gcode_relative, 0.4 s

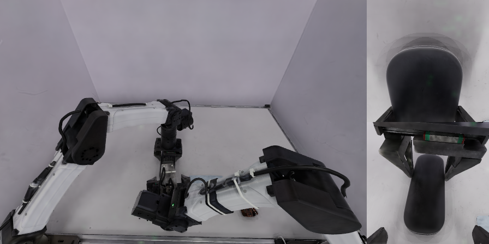R 207 54 60, 86 12 -50, 13 -99 -2, 90. L 312 68 41, -5 6 -100, 3 -100 -6, 58. Camera -92 5 594, 76 0 -65, 2 -100 2

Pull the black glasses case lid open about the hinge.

T1 G91 G1 X-1.1 Y3.0 Z-2.6 A-0.2 B0.1 C-0.1 S89.6
T2 G91 G1 X0.1 Y0.0 Z-0.8 A0.1 B0.1 C-0.2 S52.6
